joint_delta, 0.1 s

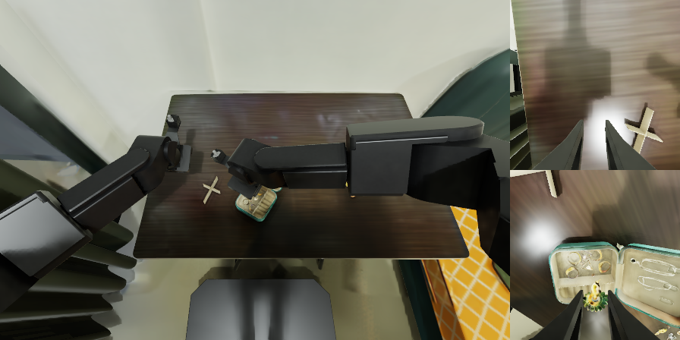R joints -53 9 99 -82 -53 -25 74, 485 29 90, 13 -6 -99, 84 -53 14, 24. L joints 25 -34 -50 89 46 34 -59, 558 230 88, 37 -3 -93, -8 -100 0, 21. Torso joints 21. Base. Camera 221 24 637, 50 0 -87, 0 -100 0

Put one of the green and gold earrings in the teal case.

R496497522523488504481495 L500500500500500500500501 B500500500
